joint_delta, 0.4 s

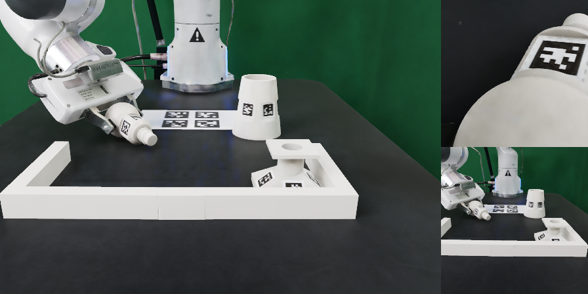R joints -31 29 -4 -140 77 126 57, 373 -137 31, 37 67 -64, 87 -48 0, 60. Camera 1078 -28 240, -93 8 -35, 8 100 2

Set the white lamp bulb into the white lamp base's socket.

R515427505471479502527459
